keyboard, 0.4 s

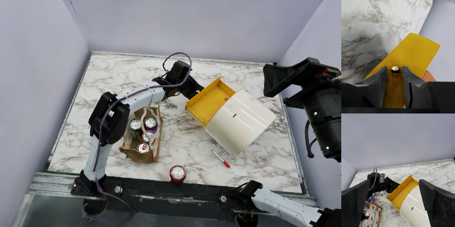R 263 313 281, -2 -2 100, 96 28 3, 90. L 150 715 519, 64 60 48, 48 -80 36, 29. Camera 855, 1 88 48, 100 -2 0

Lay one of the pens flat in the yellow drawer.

L> r1
